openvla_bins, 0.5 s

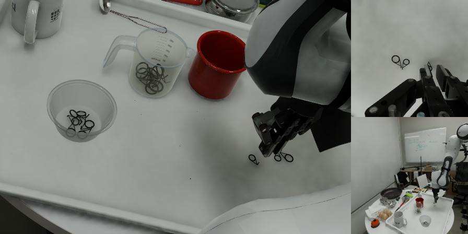R 143 42 862, -26 60 76, -87 20 -45, 15. Camera 705, 26 -59 -76

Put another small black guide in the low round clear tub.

128 128 128 128 128 128 44
